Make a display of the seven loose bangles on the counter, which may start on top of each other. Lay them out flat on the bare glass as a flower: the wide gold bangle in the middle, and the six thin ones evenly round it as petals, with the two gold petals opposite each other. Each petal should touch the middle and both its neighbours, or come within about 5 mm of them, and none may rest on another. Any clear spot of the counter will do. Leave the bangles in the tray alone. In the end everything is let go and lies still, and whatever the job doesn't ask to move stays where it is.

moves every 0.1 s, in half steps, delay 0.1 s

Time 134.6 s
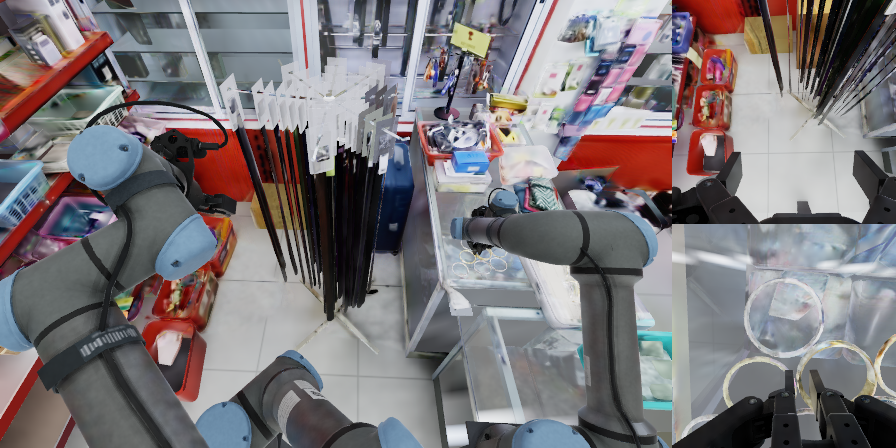C551 R640784439500600499600500503015 L433631366500587549600504494087

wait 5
R500492500
R500482500
R493462492
R487446483
R487458485
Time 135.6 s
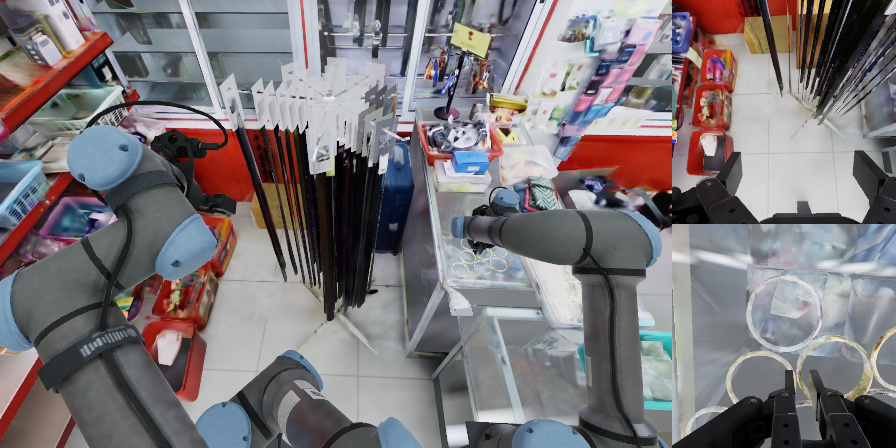C551 R640780437500600499600500503015 L433631366500587549600504494087

R493478496
R499496502
R499496502
R499496502
R499496502
R499496502
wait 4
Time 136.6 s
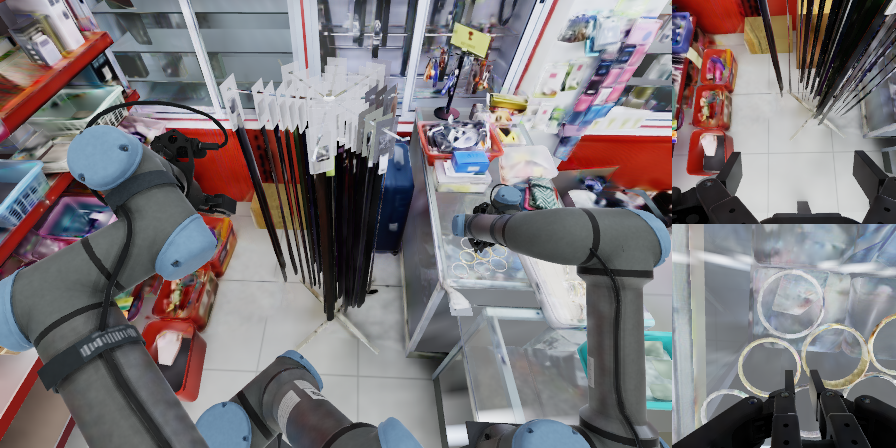C551 R639777437500600499600500503015 L433631366500587549600504494087

hold
R484508482500502500500
R452520439500510500500
R427530397500516500500
R436524398502514499500
R468512443502508499500
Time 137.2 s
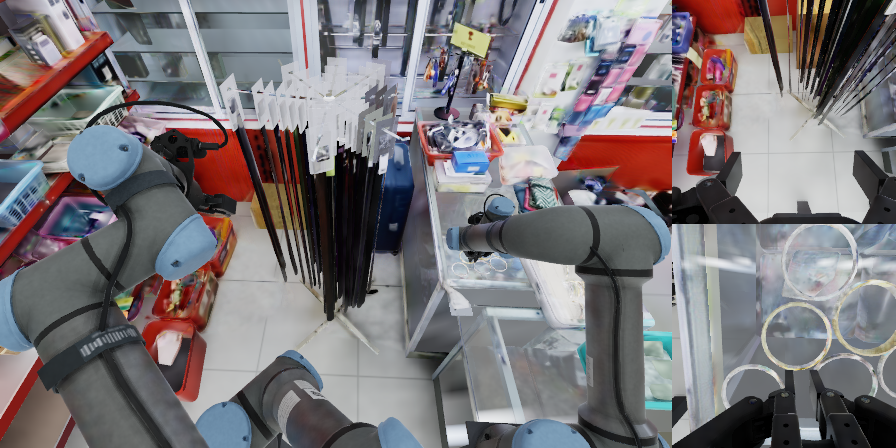C551 R629781423500600500600500496015 L433631366500587549600504494087

R493504483
hold
hold
hold
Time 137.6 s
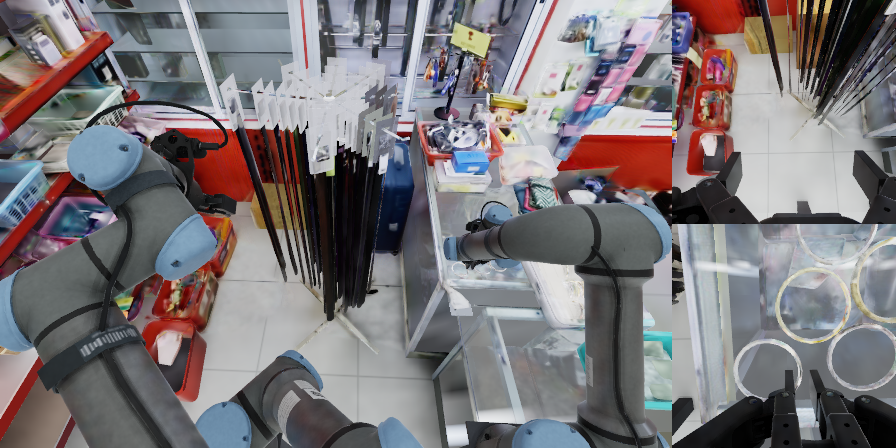C551 R628781421500600500600500494015 L433631366500587549600504494087

R500512500
R500520500
R500520500
R499518498
R499518498
R499520498
